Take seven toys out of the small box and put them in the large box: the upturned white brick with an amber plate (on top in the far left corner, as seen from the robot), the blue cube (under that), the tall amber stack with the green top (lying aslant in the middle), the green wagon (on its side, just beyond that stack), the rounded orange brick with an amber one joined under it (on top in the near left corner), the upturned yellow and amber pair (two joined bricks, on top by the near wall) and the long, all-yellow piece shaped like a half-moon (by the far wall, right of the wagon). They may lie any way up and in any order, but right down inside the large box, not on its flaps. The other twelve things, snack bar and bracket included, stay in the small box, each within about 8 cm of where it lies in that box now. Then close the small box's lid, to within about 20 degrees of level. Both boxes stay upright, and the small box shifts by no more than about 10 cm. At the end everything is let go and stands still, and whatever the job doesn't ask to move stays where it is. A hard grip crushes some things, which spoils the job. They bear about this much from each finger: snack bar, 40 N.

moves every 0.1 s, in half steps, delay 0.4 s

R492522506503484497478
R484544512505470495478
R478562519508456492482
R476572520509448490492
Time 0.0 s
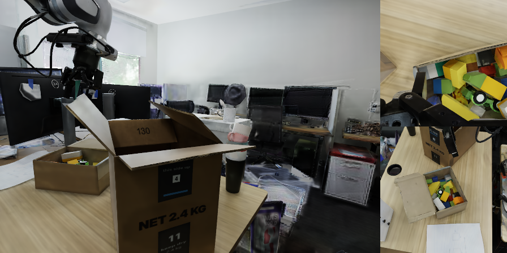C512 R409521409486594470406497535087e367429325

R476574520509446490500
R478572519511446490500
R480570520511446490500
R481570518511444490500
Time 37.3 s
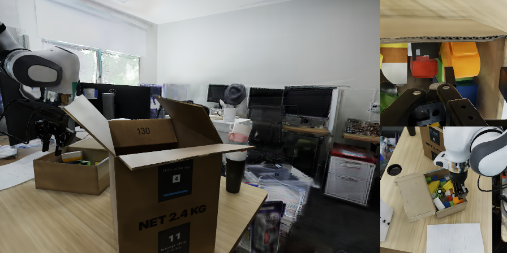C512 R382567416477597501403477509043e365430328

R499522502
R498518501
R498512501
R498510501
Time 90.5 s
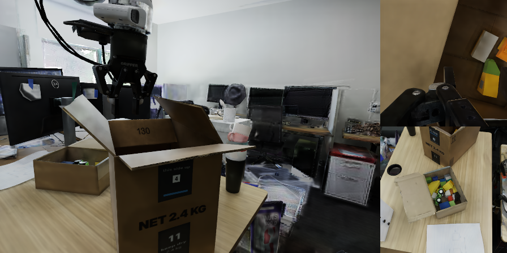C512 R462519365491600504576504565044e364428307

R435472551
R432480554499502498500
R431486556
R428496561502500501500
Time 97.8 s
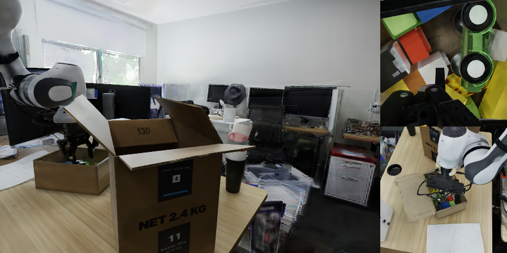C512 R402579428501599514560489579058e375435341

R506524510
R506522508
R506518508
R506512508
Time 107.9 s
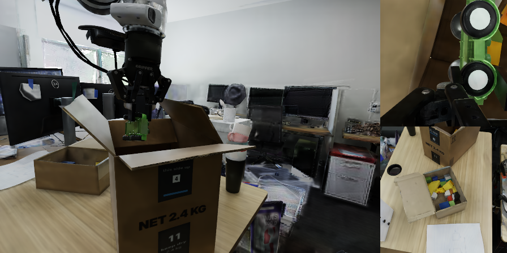C512 R474524356496600493577508564033e371428313

R547602477492516483490
R549602480493526481490
R541596484494538482490
R535592486496546482490
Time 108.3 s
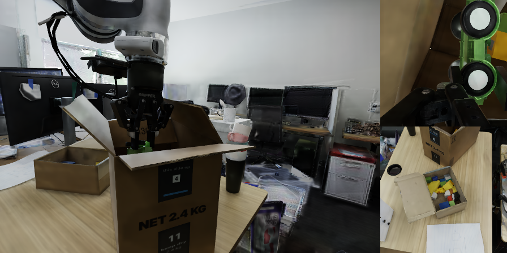C512 R477538352499599487575509565033e375429316

R525582490500552485490
R520574493500554485490
R515572492500550485490
R510570492500544485490
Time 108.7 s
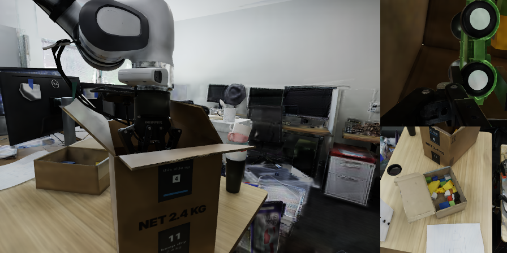C512 R483551348502599483584507554033e382431320

R508564494499536487490
R507558498499520489490
R508550500498506491490
R508542502498498493490
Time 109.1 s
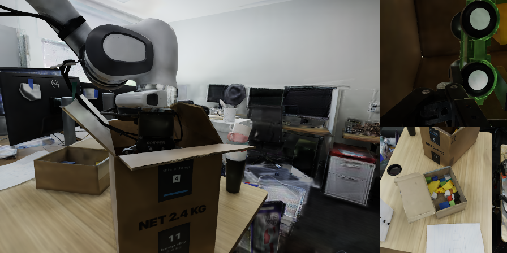C512 R485561347502598482595504531033e388433323

R508536502498496493490
R508532502498496493490
R510530503498494493490
R508530502498494493490
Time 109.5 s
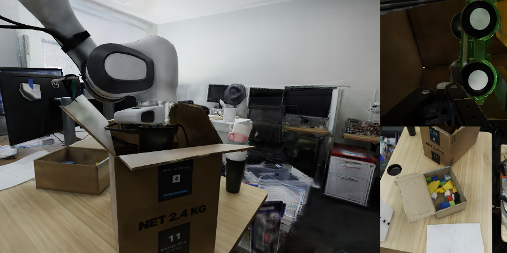C512 R485568346502598481598502521033e392435326

R508530502498492493490
R507524504498494493490
R507518504498494493490
R507514506500496494490
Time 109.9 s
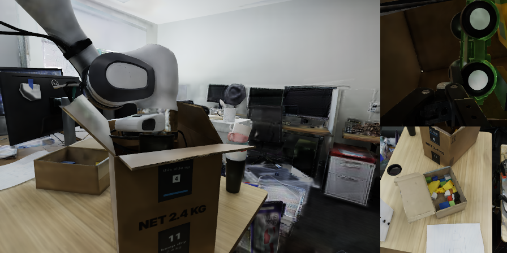C512 R485572345502598480597502522033e394437327

R507510506500496494490
R507508506500496494490
R507508506500496494490
R503508505
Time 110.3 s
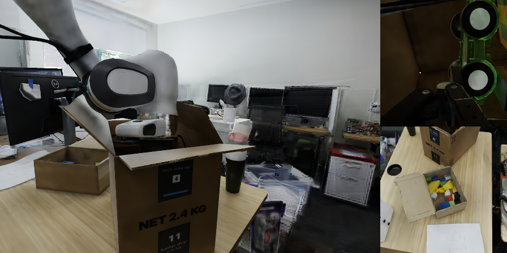C512 R485574345503598479597503524033e395437328

R499508502
R498506499
hold
hold
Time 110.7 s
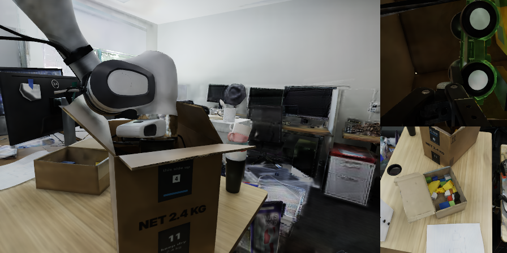C512 R486575346505598479597501526033e395438329

hold
hold
hold
R500498500500500500514
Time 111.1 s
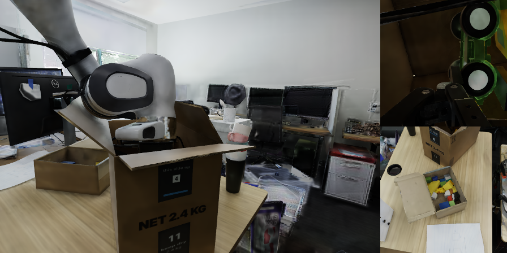C512 R486576346506598479597500526033e396438329

R500498500500500500511
R500498500500500500511
R500498500500500500511
hold
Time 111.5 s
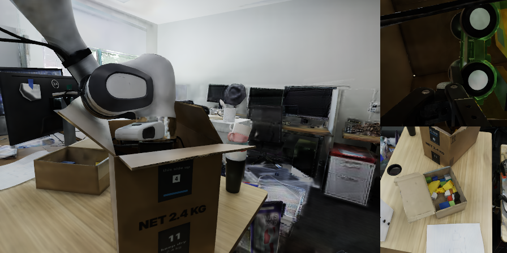C512 R486576346506598479597500526033e396438329

hold
hold
hold
hold
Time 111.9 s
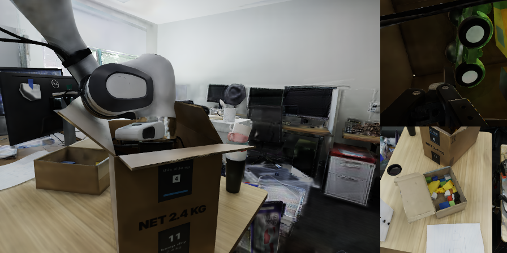C512 R486576346506598479597500526044e396438329

hold
hold
hold
R497456503504504501500
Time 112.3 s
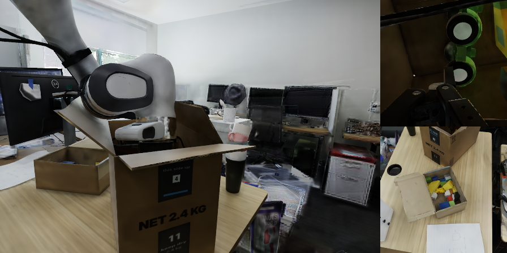C512 R486576346506598479597500526044e395438329

R494416509508508500500
R491400510507490504500
R487398511504472509500
R481412509501456513500
R479428509498448516500
R472426513499444518500
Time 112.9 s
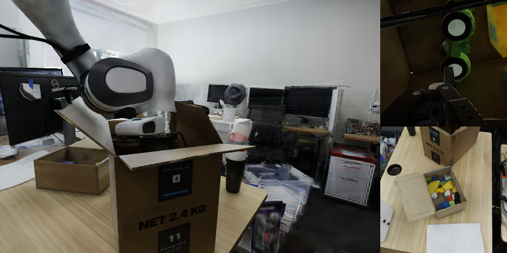C512 R487571346507598480597498525044e393436327

R464416517499442518500
R452390526504450522500
R437368535508460523500
R431360548513470522500
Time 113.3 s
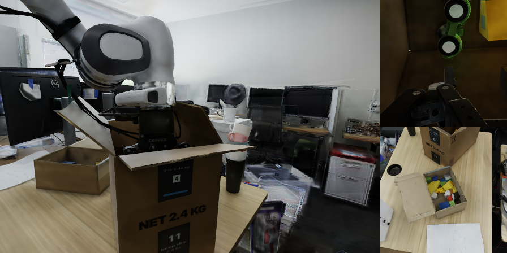C512 R487558347508598482590500543044e385432322

R431362558514476516500
R426382575511470511500
R425402588510462509500
R425430594507456506500
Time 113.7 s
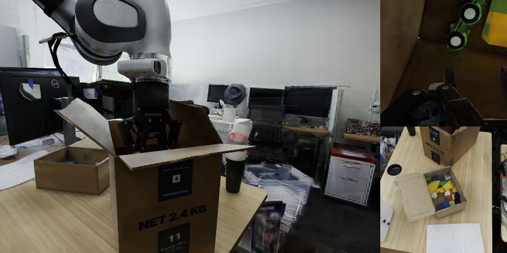C512 R482543350505599484578506562044e378430317

R430450591507454506500
R441466575505458505500
R442476571505456505500
R439482573503454505500
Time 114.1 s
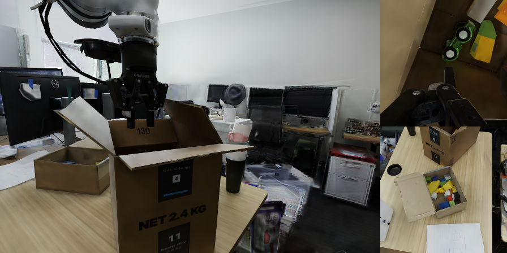C512 R473525360505599490569504572044e368428311

R446488562502460507500
R441492565503456505500
R440494569503452505500
R450498557503460505500
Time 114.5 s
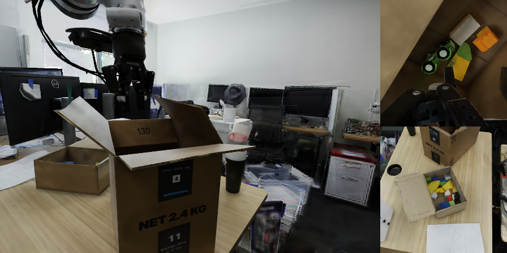C512 R466519372508599493553502585044e364427309

R446500564505458503500
R444502570506452502500
R454504556506460502500
R450508563506458502500
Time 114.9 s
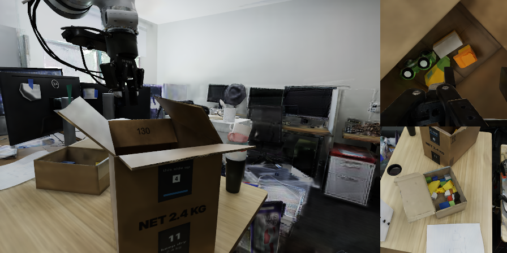C512 R459517382510599495534501594044e363427309

R446510569508452502500
R456510555508462502500
R450514561508458502500
R446516564506452502500
